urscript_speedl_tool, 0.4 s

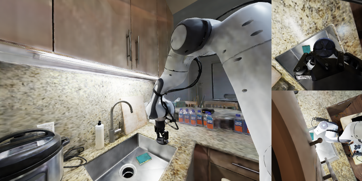R 190 381 657, 8 100 1, 35 -2 -94, 75. Camera 587, 0 -1 100, 100 2 0

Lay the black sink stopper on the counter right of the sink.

speedl(in_tool([0.098, -0.061, 0.008, -0.01, 0.00, -0.01]), a=5)
rq_move(155)
